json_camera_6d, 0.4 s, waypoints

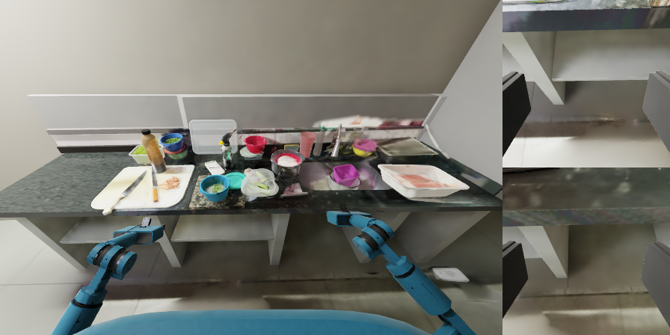R 402 223 815, 0 12 99, 100 1 0, 65. L -437 272 776, -3 10 99, 100 1 3, 63. Base. Camera 763, 1 -81 -58
{"right": {"position": [0.402, 0.223, 0.815], "rotation": [0.008, -0.993, 0.116, 1.000, 0.008, -0.004], "gripper": 0.065}, "left": {"position": [-0.437, 0.272, 0.776], "rotation": [0.006, -0.995, 0.101, 0.999, 0.009, 0.033], "gripper": 0.063}, "base": [0.000, 0.000, 0.000]}

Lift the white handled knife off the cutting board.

{"right": {"position": [0.402, 0.222, 0.815], "rotation": [0.012, -0.993, 0.117, 1.000, 0.012, -0.002], "gripper": 0.064}, "left": {"position": [-0.437, 0.271, 0.776], "rotation": [0.010, -0.995, 0.103, 0.999, 0.013, 0.031], "gripper": 0.063}, "base": [0.020, 0.001, 0.002]}
